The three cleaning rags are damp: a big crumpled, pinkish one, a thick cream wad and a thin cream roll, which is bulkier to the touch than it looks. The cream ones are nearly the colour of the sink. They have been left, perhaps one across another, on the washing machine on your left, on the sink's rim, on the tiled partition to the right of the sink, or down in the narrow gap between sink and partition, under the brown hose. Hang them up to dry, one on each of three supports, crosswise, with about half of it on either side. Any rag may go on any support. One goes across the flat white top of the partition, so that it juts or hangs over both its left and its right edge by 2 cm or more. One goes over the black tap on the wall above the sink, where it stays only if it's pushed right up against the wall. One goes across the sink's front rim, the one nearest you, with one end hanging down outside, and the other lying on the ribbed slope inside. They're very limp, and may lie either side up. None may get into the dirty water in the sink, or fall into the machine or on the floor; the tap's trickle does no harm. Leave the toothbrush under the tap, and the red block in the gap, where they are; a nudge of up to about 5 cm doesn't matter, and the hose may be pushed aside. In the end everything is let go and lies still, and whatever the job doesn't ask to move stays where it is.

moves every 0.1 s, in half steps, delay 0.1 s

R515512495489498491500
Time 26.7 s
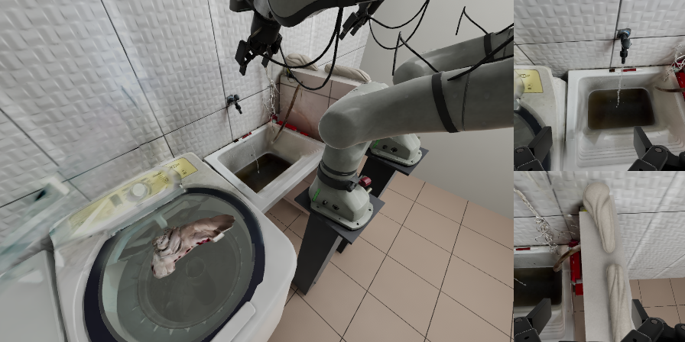C545 R597555512470587539576498565088e679508387 L492556422471588538578498563088e600511318

R532524488477496481500
R540528490471494475500
R538524493473494477500
R522514495485498487500
R521510494486498488500
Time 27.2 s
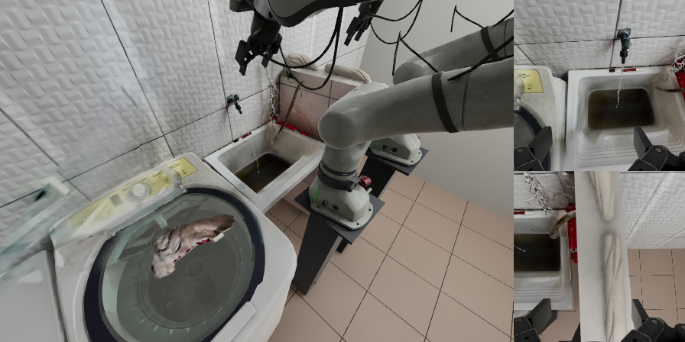C545 R604561509484597520574498568088e676502393 L492556422471588538578498563088e600511318

R525514492485498487500
R526520494482498484500
R512508502491498492500
R511506496492498494500
R515506495492498494500
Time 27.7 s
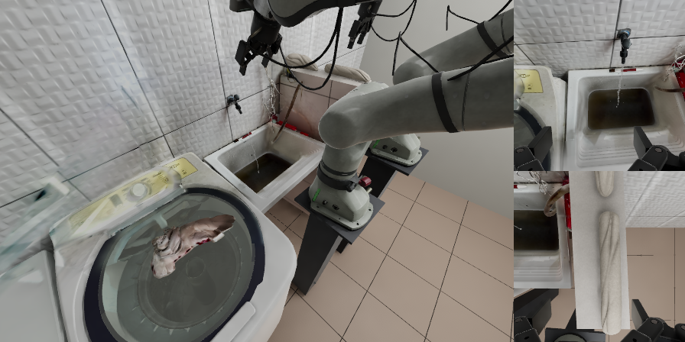C545 R609564507493599509572499569088e672497398 L492556422471588538578498563088e600511318

R515508497489498491500
R511508499491498492500
R513508498491498492500
R514506496492498494500
R510504498494500495500
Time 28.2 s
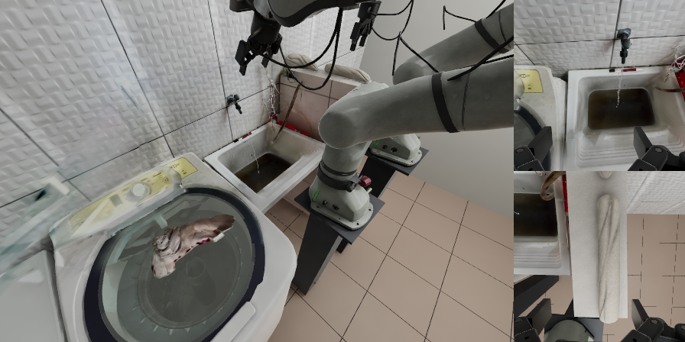C545 R612566506499600501571500570088e670495401 L492556422471588538578498563088e600511318

hold
hold
hold
hold
R502530501
R502560501
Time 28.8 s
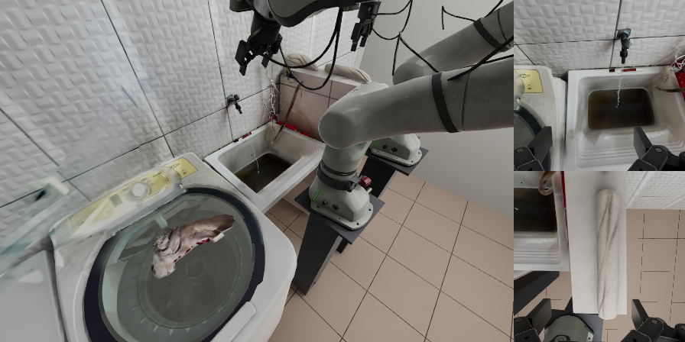C545 R613567506500600500571500570088e669494402 L492556422471588538578498563088e600511318

R500578503
R499574504
R499564502
R499544502
R500538503
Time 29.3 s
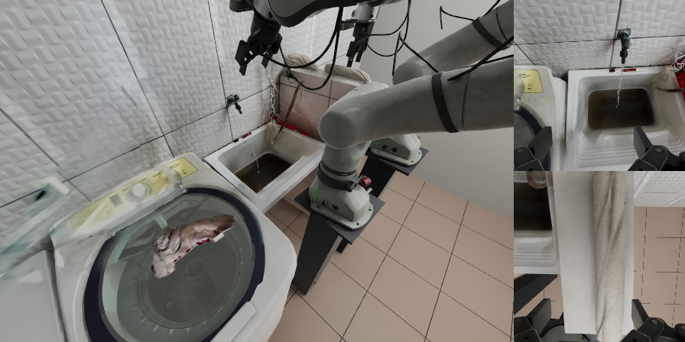C545 R612585506500600500571500570088e668493404 L492556422471588538578498563088e600511318

R500534503
R500534503
R499528504
R499524502
R500526500
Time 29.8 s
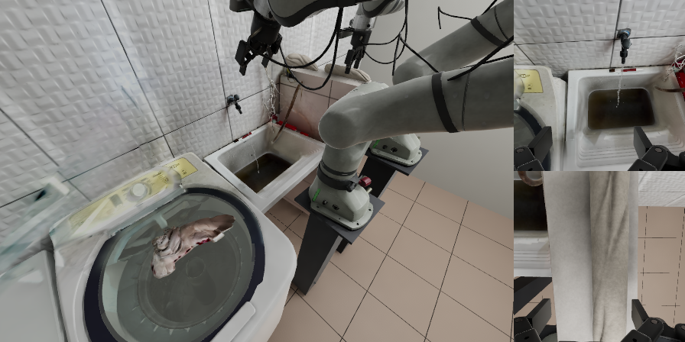C545 R613592506500600500571500570088e667492405 L492556422471588538578498563088e600511318

R499522502
R500514503
R500514503
R502516501
R500518500
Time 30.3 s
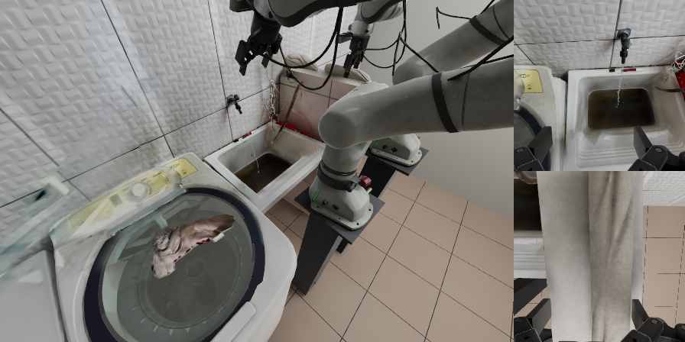C545 R613596506500600500571500570088e666491407 L492556422471588538578498563088e600511318

R500516500
R500508503
hold
R500500503500498500460
R502502501500498500460
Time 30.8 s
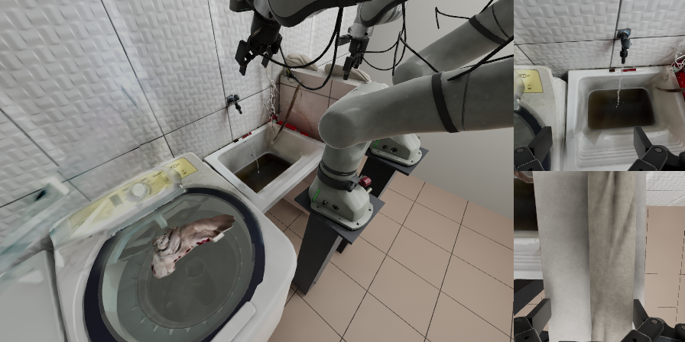C545 R613597506500600500571500571086e666491407 L492556422471588538578498563088e600511318

R500502500500500500460
R500502500500500500460
R500502500500500500460
R500502500500500500460
hold
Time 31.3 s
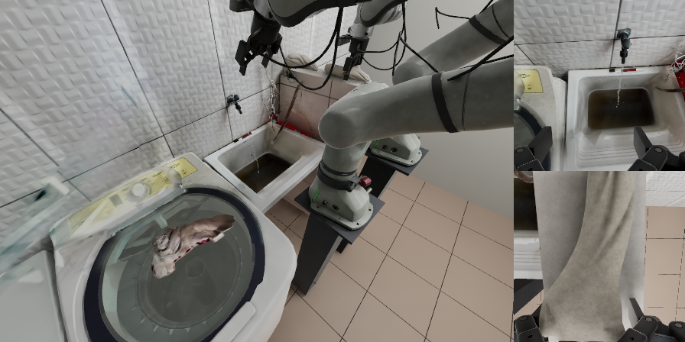C545 R613597506500600500571500571082e666491407 L492556422471588538578498563088e600511318

hold
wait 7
R500476500
R500452500
R497412497
R494392492
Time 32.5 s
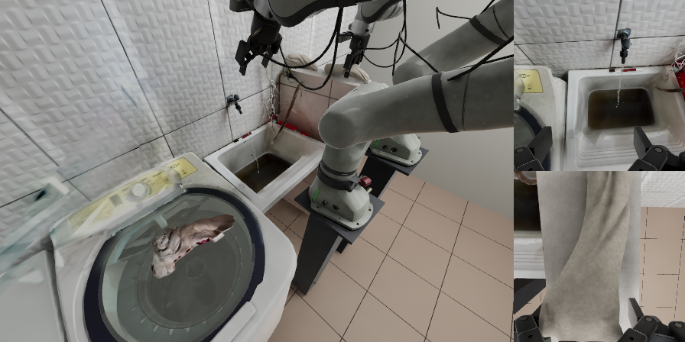C545 R613590507500600501571499571082e667492406 L492556422471588538578498563088e600511318

R492382488
R490380487
R466396466
R443416446496500499490
R436464440495502496490
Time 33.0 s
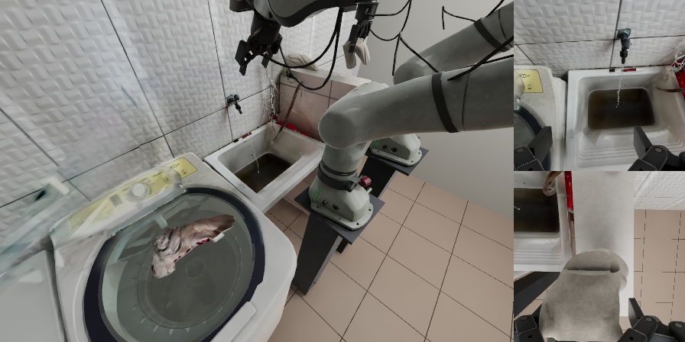C545 R605564501500600500571500571082e670494402 L492556422471588538578498563088e600511318

R443492449495502496490
R448508453495502496490
R462502465
R463504466497500497490
R457512461
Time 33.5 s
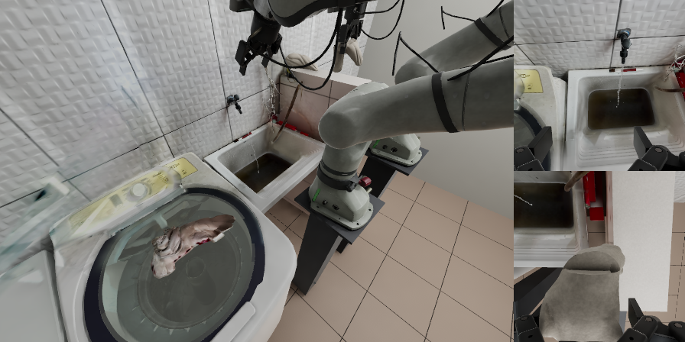C545 R594565491504600497572500570082e669493403 L492556422471588538578498563088e600511318

R445520451495502496490
R460512466
R468518470497500497490
R462528468496500499490
R453542457495500496490
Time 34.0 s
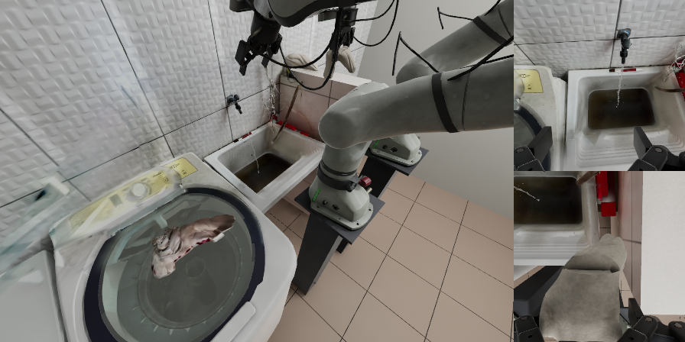C545 R583571481507600493572500569082e666491406 L492556422471588538578498563088e600511318

R467528474
R474528478498500499490
R472538474496500499490
R465558467495500496490
R472538481
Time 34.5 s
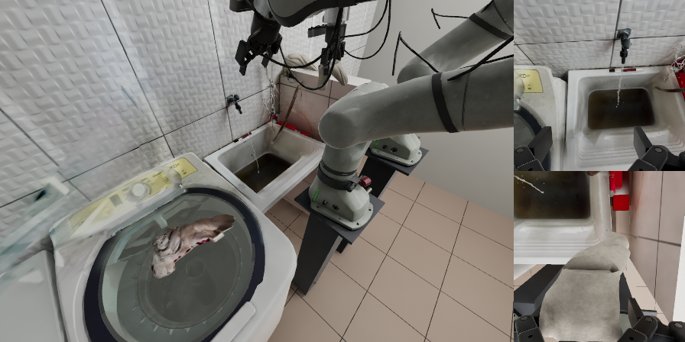C545 R575584474510599490572500569082e661488410 L492556422471588538578498563088e600511318

R476532482498500499490
R474540475496500499490
R468560470495500496490
R475542484
R475534484497500497490
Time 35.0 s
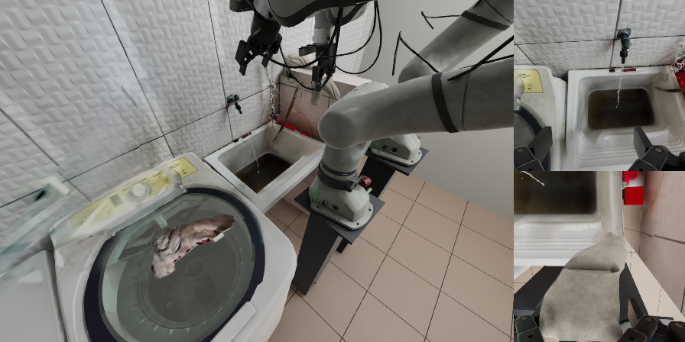C545 R569597469513598487572499569082e653485417 L492556422471588538578498563088e600511318

R473540477
R465560470495500496490
R474540481
R477532483496500499490
R473538479496500499490
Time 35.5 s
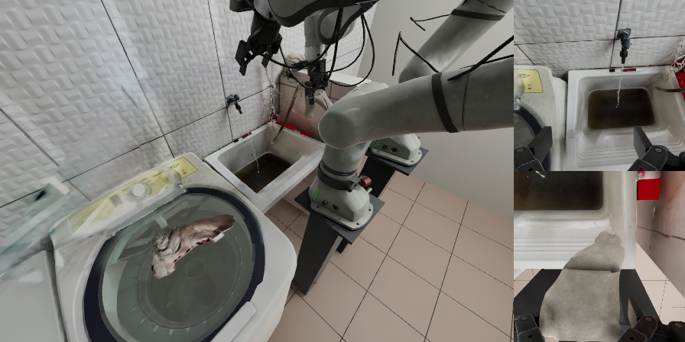C545 R563609464516598484572500569082e642483426 L492556422471588538578498563088e600511318

R465560470495500496490
R470542483
R472532484497500497490
R474538481
R465560473495500496490
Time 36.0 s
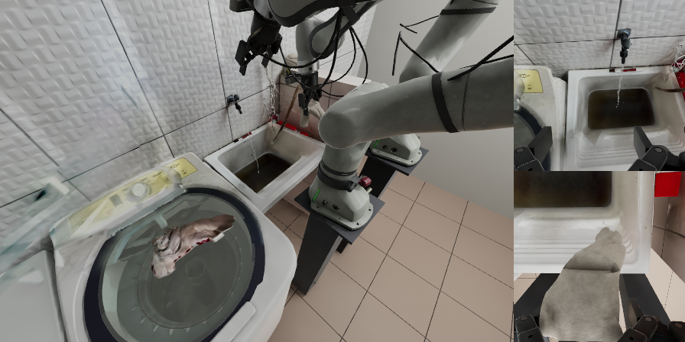C545 R556623458519596481572499569082e631484434 L492556422471588538578498563088e600511318

R472542484
R475532486497500497490
R472536481497500497490
R468556473
R470544485497500497490
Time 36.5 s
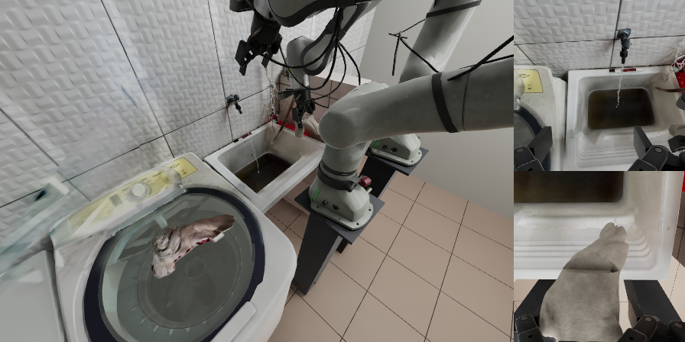C545 R551636453521595478572500569082e619487443 L492556422471588538578498563088e600511318

R477526491
R479518487497500497490
R482524484
R484522491
R485512495
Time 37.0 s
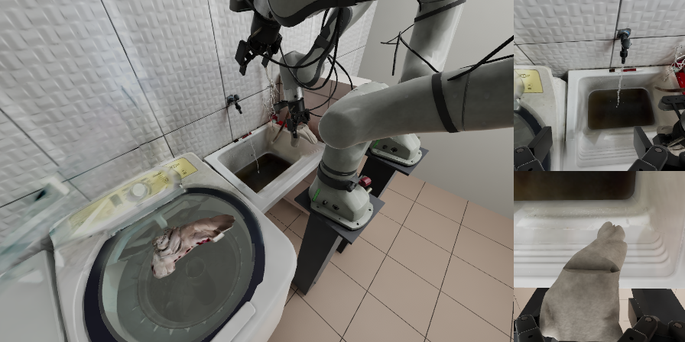C545 R547644450523595476572500569082e609491449 L492556422471588538578498563088e600511318

R487506494498500499490
R487508494
R487508497
R490506497
R488504495
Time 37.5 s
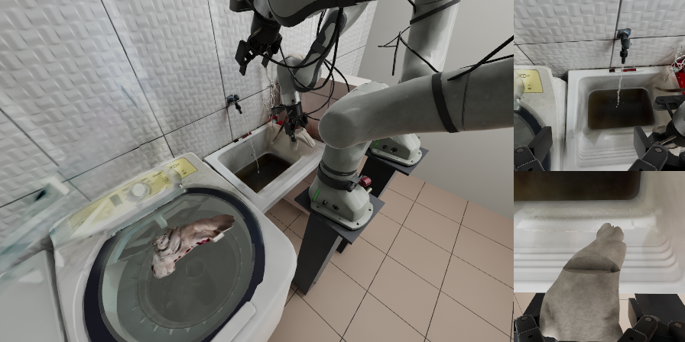C545 R545647448523594476572500569082e606494452 L492556422471588538578498563088e600511318

R490502497
R492498501
R494494500
R494494500
R496494499
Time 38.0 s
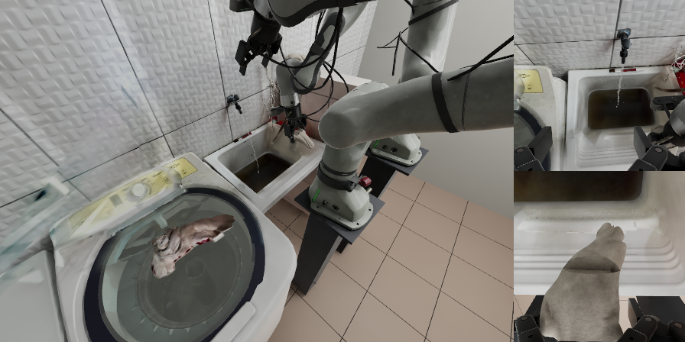C545 R544648448523594476572500569082e605494452 L492556422471588538578498563088e600511318

R497494500
R500496500
hold
hold
hold
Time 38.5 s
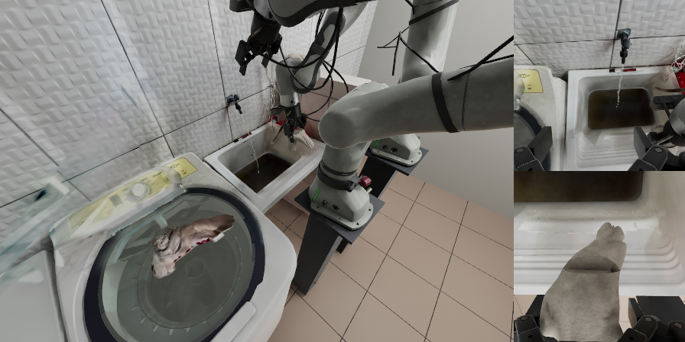C545 R544647448523594476572500569081e604495453 L492556422471588538578498563088e600511318

R513522485495500496490
R527544471492500494490
R522544474494500495490
R519540477494500498490
R527538471494500495490
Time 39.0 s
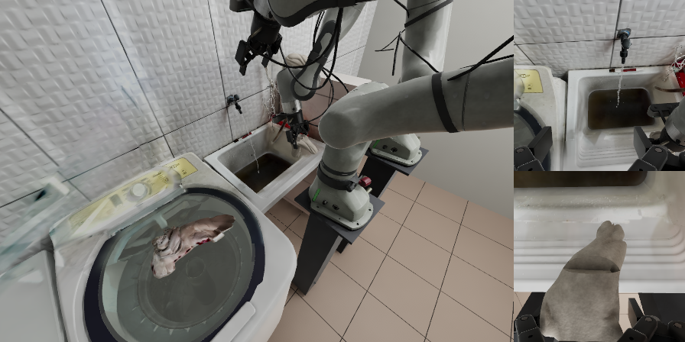C545 R549655443527592472573500569081e600498455 L492556422471588538578498563088e600511318

R525534474495500496490
R519526474
R525512471503500503490
R539510460505500504490
R538508461505500507490
